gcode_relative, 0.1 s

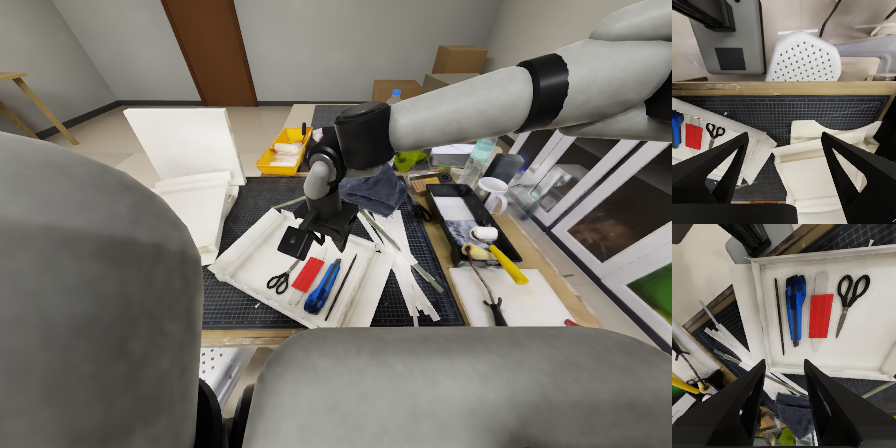R 336 69 153, -6 -11 -99, 48 87 -13, 45. L 226 408 155, 1 0 -100, 0 100 0, 89. Base. Camera 64 61 488, 70 0 -71, 0 -100 0

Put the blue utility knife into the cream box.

M2
